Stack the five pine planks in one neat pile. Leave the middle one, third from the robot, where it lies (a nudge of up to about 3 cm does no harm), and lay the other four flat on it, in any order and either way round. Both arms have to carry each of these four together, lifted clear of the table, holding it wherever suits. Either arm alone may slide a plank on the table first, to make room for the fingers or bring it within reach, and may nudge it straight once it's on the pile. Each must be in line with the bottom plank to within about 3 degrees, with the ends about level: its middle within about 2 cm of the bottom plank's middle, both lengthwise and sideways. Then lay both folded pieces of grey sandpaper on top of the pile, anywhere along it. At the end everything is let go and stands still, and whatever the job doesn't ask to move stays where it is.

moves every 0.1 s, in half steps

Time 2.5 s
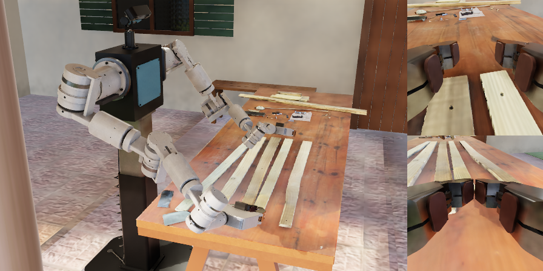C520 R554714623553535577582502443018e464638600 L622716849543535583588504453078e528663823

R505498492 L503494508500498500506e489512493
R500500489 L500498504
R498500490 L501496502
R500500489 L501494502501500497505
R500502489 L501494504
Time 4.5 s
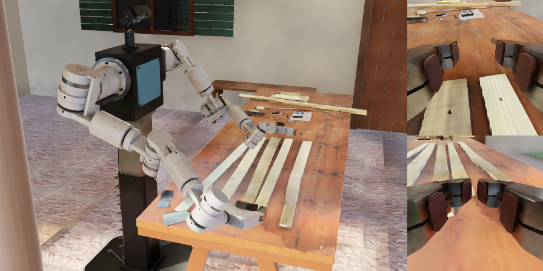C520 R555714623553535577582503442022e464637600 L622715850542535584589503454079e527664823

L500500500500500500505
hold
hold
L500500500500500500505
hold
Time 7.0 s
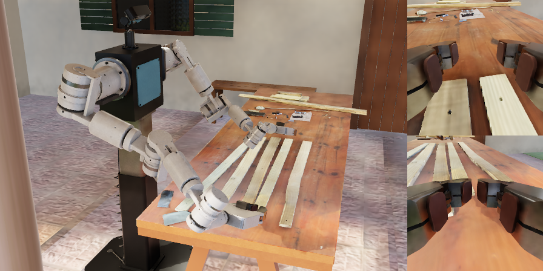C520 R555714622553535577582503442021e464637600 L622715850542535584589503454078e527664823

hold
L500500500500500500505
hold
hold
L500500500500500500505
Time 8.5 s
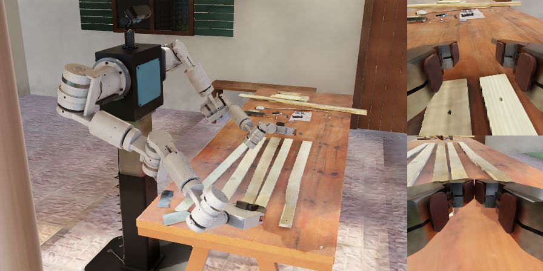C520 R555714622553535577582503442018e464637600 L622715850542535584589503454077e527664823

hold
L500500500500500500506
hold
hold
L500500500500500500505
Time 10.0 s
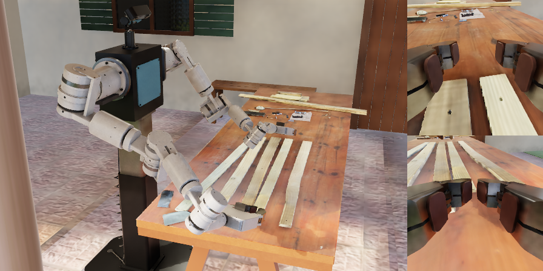C520 R554715622553535577581504442021e464637599 L622715850542535584589503454078e527664823

R502502499
R500504500
R498506501
hold
R500502500
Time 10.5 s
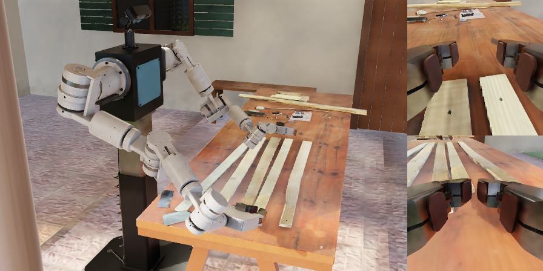C520 R555715622554534577581503442022e463637598 L622715850542535584589503454078e527664823

R500504500
R499506498 L500500500500500500505
R500506500
hold
R498504501 L500500500500500500506
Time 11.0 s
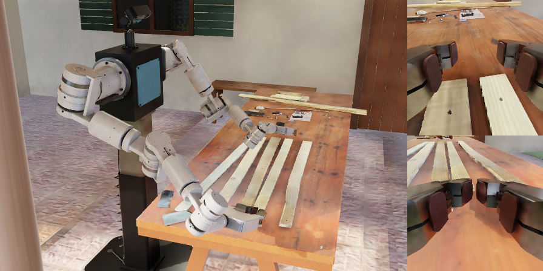C520 R554716622554535577581503442021e463637598 L622715850542535584589503454080e527664823

R500504500
hold
R500502500 L500500500500500500505
R500504500
R500504500
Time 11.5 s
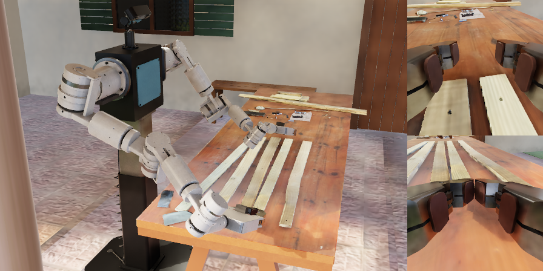C520 R554717622554535577581503442019e462638597 L622715850542535584589503454079e527664823

R498504501 L500500500500500500506
hold
R500504500e496500489
R500504500e493500488
R502500499
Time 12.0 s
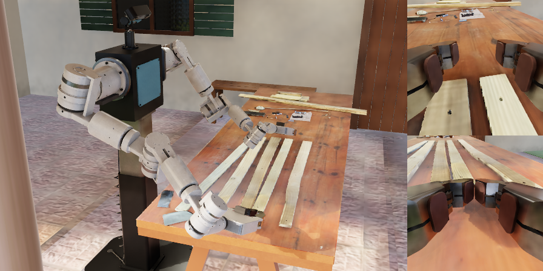C520 R554719622553535577581504442018e462638597 L622715850542535584589503454078e527664823

R500504500
hold
R500504500
hold
R500504500
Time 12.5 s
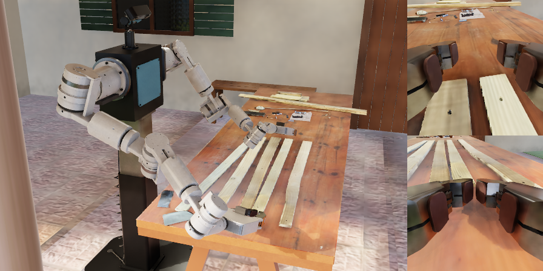C520 R554719622554535577581503442019e462638596 L622715850542535584589503454081e527664823

hold
R500504500
hold
R498504501
L500500500500500500505
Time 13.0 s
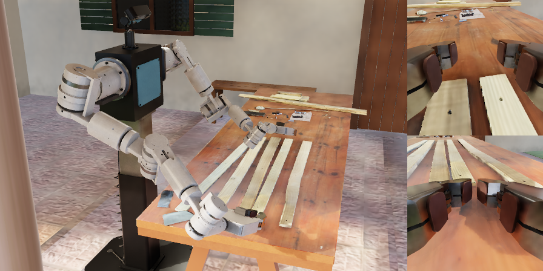C520 R554720622554535577581503442020e461639596 L622715850542535584589503454081e527664823

R500504500
R500504500e491504488
R500504500 L500500500500500500505
Re492504490
R500504500
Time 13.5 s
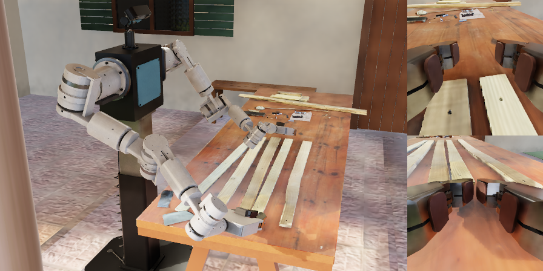C520 R554720622554534577581503442019e461639595 L622715850542535584589503454078e527664823

R500504500e492504490 L498500501500500500506
R498504501
R499504498
R500506500e492504490 L500500500500500500505
R500506500
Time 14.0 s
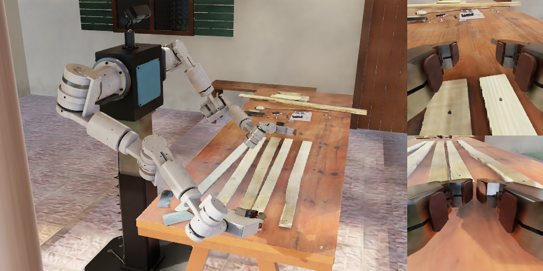C520 R555720622554533577581503442020e460640594 L622715850542535584589503454077e527664823

R500500500
L500500500500500500505
R500500500
R499498498
L500500500500500500506
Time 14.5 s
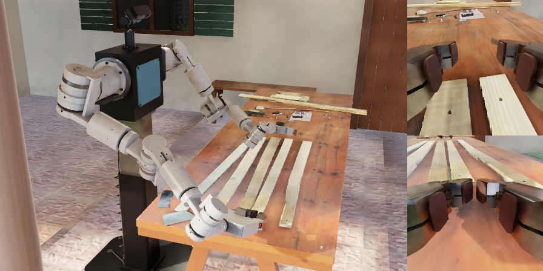C520 R555720622554534577581503442020e461639595 L622715850542535584589503454079e527664823

R503498509
R506496517
R512494526 L500498500
R519494534
R528496536 L501500502e490510491
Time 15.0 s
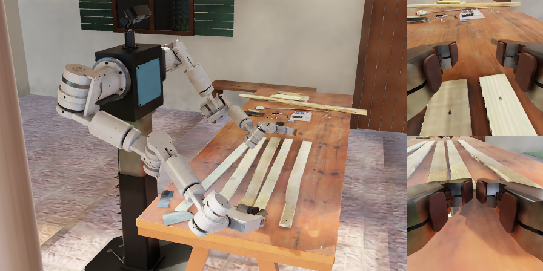C520 R557719628554534577581503442020e464638600 L623715850542535584589503454080e527665823

R533498537 L501498502e488512492
R535498536 L496500501
R537500536
R537500536 L501498502
R534500534 L501498502
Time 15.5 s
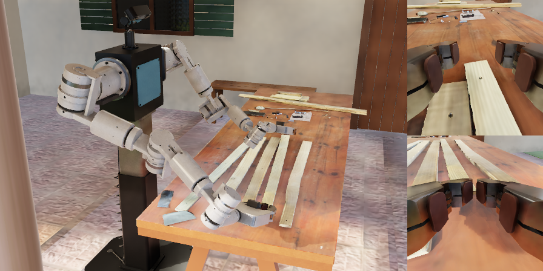C520 R567720636554535577581503442020e465638604 L622715851542534584589503454079e526666823

R534500534 L499498503
R536500534
R521498522
R508496510 L499498503500498500505
R503486501
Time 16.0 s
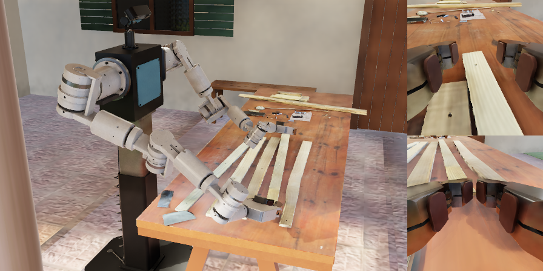C520 R573719642554535577581503442020e466638605 L622715850542535584589503454078e525666823

R496476495
R498474501 L499498503500500500505
R499478509
R503488542500496500525 Le493506494
R509496576500494500525e513496546 L501498502500500500506e493506494
